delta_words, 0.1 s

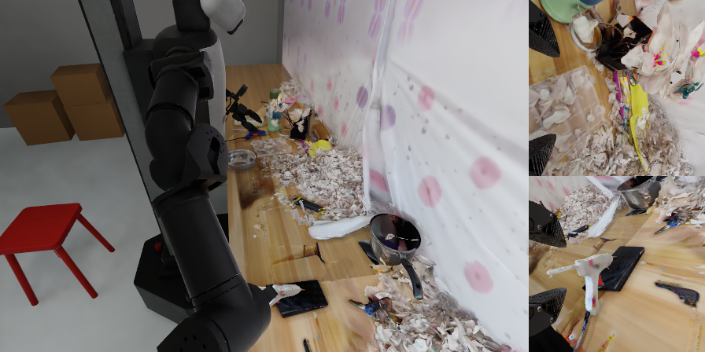R -3 603 312, 36 64 67, -68 68 -29, 53. L -15 648 1255, 81 58 -11, -15 2 -99, 92. Camera 742, 0 61 79, 100 0 0

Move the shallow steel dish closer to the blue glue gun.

R right 0 tipaway 0 open 1 L left 7 down 1 near 7 tipaway 1 cw 5 tipleft 1 close 5
